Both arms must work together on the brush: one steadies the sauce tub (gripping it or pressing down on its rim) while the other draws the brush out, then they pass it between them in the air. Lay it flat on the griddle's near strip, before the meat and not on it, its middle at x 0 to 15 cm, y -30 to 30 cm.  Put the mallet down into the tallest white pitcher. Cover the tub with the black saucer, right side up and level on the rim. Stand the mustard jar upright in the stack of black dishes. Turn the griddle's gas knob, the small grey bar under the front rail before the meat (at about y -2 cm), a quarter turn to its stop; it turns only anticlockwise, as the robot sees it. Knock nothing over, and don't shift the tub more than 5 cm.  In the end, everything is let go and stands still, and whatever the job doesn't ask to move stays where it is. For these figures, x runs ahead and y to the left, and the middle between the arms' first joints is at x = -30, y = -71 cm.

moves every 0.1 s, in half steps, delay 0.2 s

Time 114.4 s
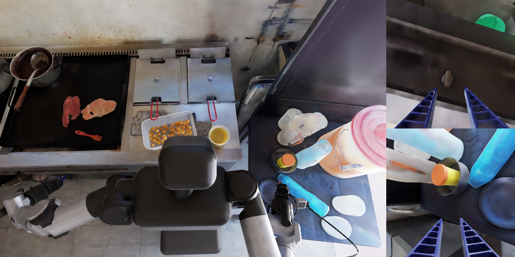C570 R610772272541566562499569427029e557673191 L315790284506585553405521477045e368700236

R476538433514516507500
R484524455510510505500
R484530459510510507500
R480538457516512507500
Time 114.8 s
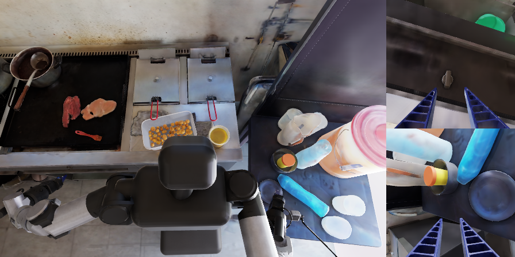C570 R606777261545562564491575434029e554675190 L315790284506585553405521477045e368700236

R477548447516516507500
R486530467510510505500
R487536475510508505493
R485550473514510505493
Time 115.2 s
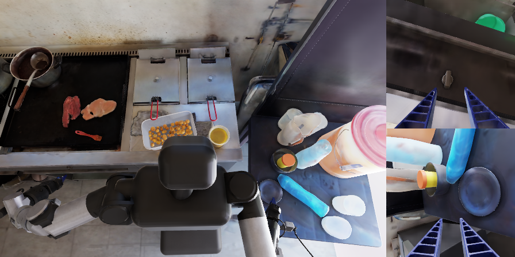C570 R602784253548558566482580442029e553680190 L315790284506585553405521477045e368700236

R482562467514514507500
R489540479508510504500
R491534487508506502500
R493534490508506502500
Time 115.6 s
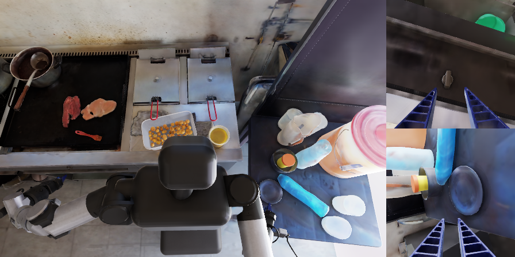C570 R600793247551555567476583450023e552690190 L315790284506585553405521477045e368700236

R491536489506506504500
R494526494506504502500
R496522496506504500500
R496518498
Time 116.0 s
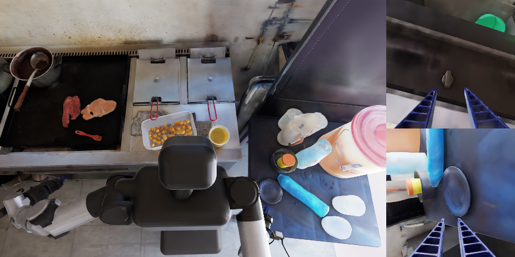C570 R598800244553553567472585455023e551697191 L315790284506585553405521477045e368700236

R496514500504502502500e512514505
R496512500e514514505
R496512498504502502500
R498512498
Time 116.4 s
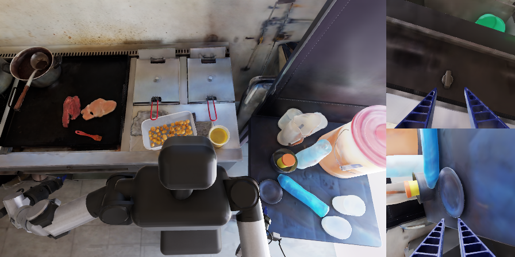C570 R598803243554551567470586458023e551701192 L315790284506585553405521477045e368700236

R498512498
R498506502
hold
hold
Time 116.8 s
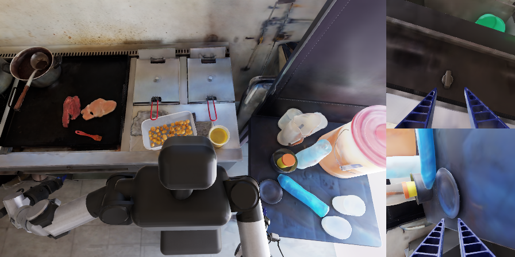C570 R597805242554551567469586459023e552703192 L315790284506585553405521477045e368700236

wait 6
R504510508
R507522516
R515538525
R521542527
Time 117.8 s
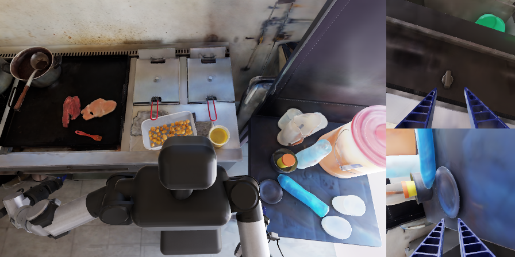C570 R597807244554550568469586460023e552705193 L315790284506585553405521477045e368700236

R517530523
R517520519
R519518517
R517514517
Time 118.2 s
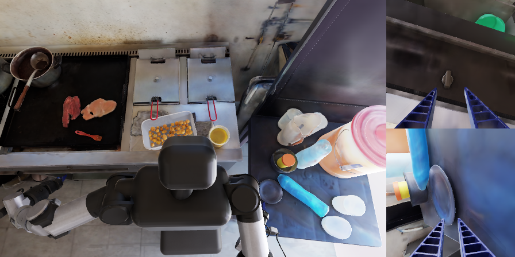C570 R600813249554550568469586460023e554712196 L315790284506585553405521477045e368700236

R517508513
R517502511e522502505
R515500511e522500505
R507500514
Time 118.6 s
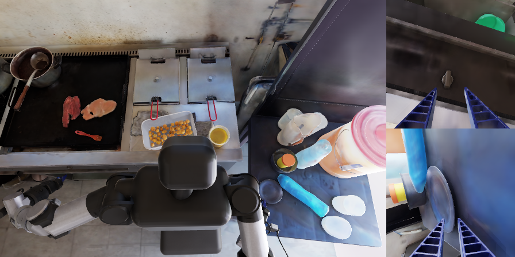C570 R603815253554551567469586460023e555714197 L315790284506585553405521477045e368700236

R505500510
R510500509
R514500509
R510500507
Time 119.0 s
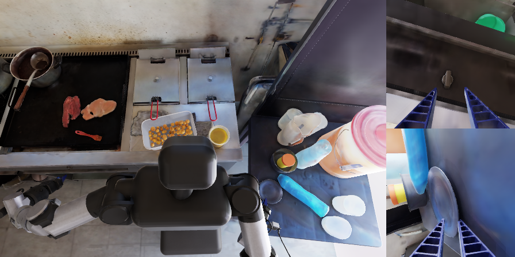C570 R604816255554551567469586460023e558714198 L315790284506585553405521477045e368700236

R506500502
R504500500
R504500500
R504500498
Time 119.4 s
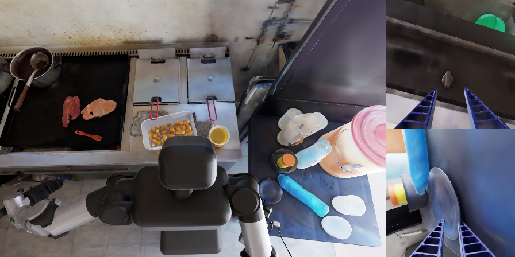C570 R605816256554551567469586460023e558714198 L315790284506585553405521477045e368700236

R504498498
hold
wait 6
R500498502502502500477
R500498504502500500477
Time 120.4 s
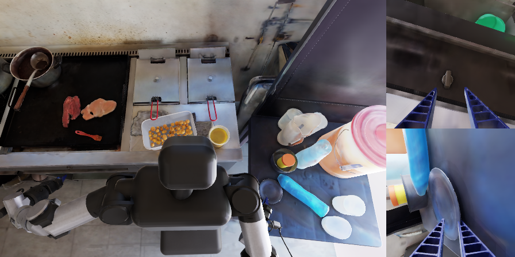C570 R605815256554551567469586460023e558714198 L315790284506585553405521477045e368700236

R498496504500500500489
hold
hold
hold
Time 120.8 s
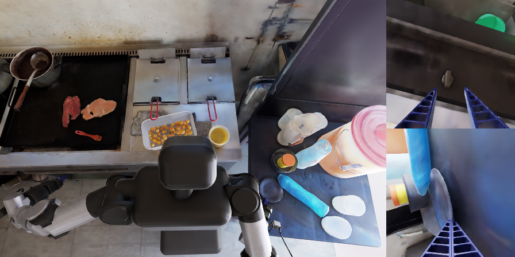C570 R605815256554550567469586460002e558714198 L315790284506585553405521477045e368700236

R496496496
R494492494
R491474489502500498498
R487456487504498498498
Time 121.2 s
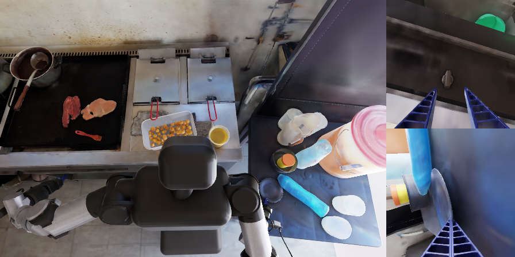C570 R605814256554550567469586460002e558713197 L315790284506585553405521477045e368700236

R483430489506492496498
R480414493508488494498
R480406505508480496498
R477404517506474496498
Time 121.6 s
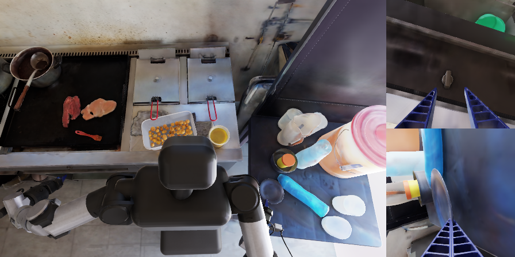C570 R603804254553547571472588462002e558705194 L315790284506585553405521477045e368700236

R478406531506466496498
R478410539506462498498
R477414547504460498498
R473418551504462498498
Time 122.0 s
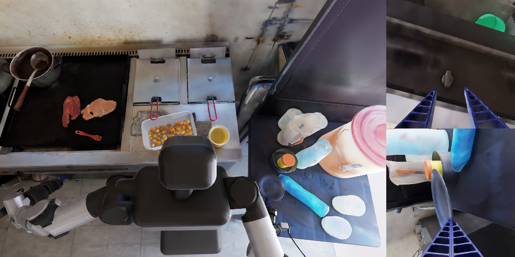C570 R598785258538543582482590461002e564689193 L315790284506585553405521477045e368700236

R469424560504462500498
R466428566502460500498
R462432574502460500498
R460434576502460500498
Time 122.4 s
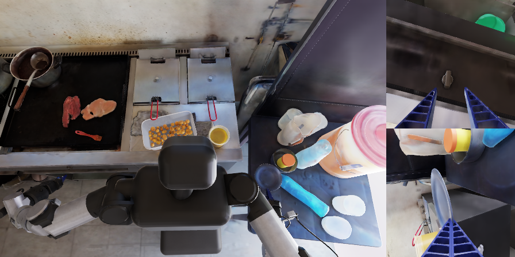C570 R593770268514541590494591459002e576675198 L315790284506585553405521477045e368700236

R460436576502460500498
R460438576502460500498
R458440576502460502498
R456440574502460502498
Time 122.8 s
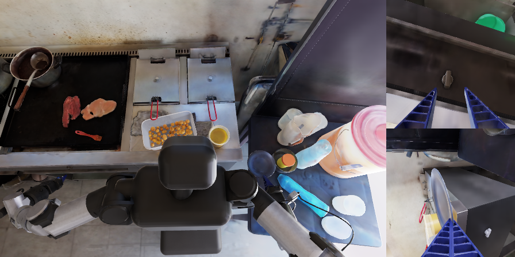C570 R585757283488540591506592460002e587663209 L315790284506585553405521477045e368700236

R455452564502464500498
R451464555502468500498
R455474548502474500498
R451480545502474500498
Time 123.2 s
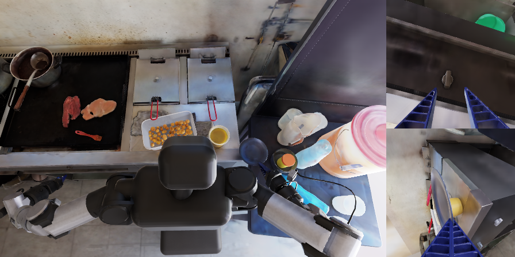C570 R577746297465539585515592464002e595655222 L315790284506585553405521477045e368700236

R444486543500474500498
R438488545500474500498
R438490545502474500498
R436490543502474502498
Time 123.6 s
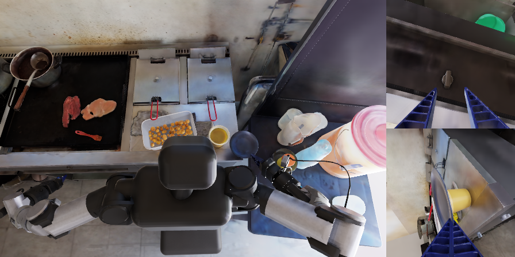C570 R567743306450539577522592467002e598654230 L315790284506585553405521477045e368700236

R440492541500476502498
R456494528502484500498
R465494522502486500498
R467494522500486500498
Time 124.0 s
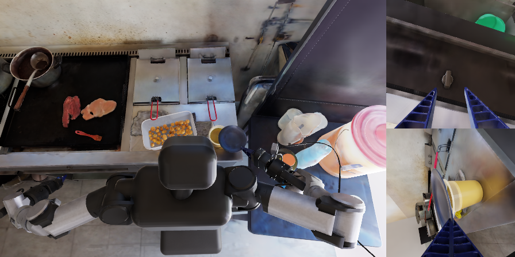C570 R555742314438539568526592471002e603655238 L315790284506585553405521477045e368700236

R467494522502486500498
R473494517502490500498
R477496513500492500498
R481496511500494500498
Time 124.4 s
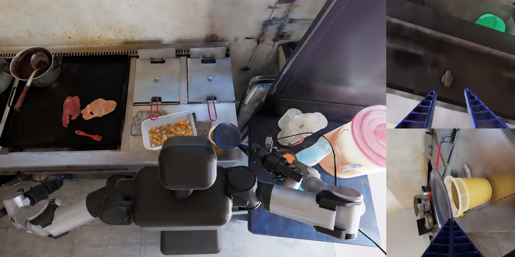C570 R550741318433539563529592474002e605657242 L315790284506585553405521477045e368700236

R483496509500494502498
R486496507500494502498
R488498507
R487498509502494500498
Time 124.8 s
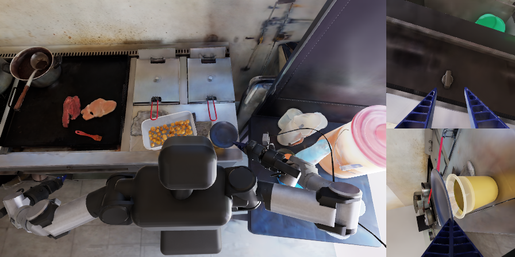C570 R546741320430539560530592474002e606658245 L315790284506585553405521477045e368700236

R488498507
R494498506
hold
hold
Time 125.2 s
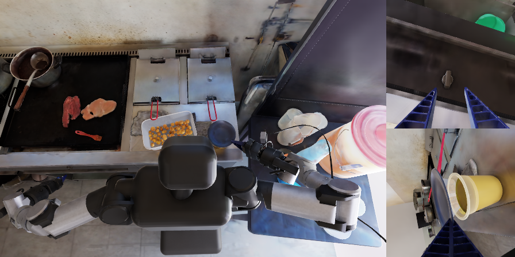C570 R544741322428539558530592476002e606658247 L315790284506585553405521477045e368700236

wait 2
R498506502
R496514504
R494522506
R494524506
R496522504
